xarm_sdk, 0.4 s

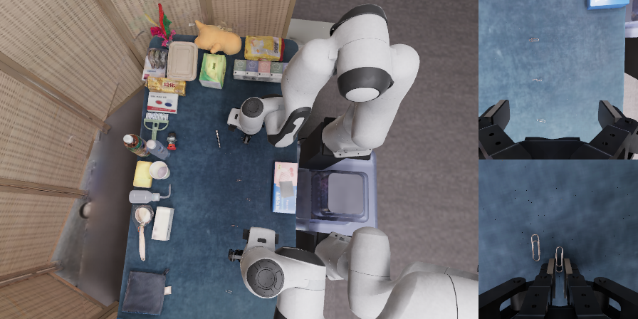R 388 -218 20, 0 -1 -100, -20 -98 1, 7. L 338 245 326, 3 2 -100, -100 3 -3, 85. Camera 394 123 1225, 2 -18 -98, -99 -11 0
right.set_servo_cartesian([388.4, -218.4, 20.0, 179.6, -0.3, -11.5])
right.set_gripper_position(70)
left.set_servo_cartesian([338.5, 244.9, 326.4, -178.5, 1.2, -91.9])
left.set_gripper_position(850)

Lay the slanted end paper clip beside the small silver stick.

right.set_servo_cartesian([388.2, -223.2, 28.9, 179.6, 0.2, -12.0])
right.set_gripper_position(5)
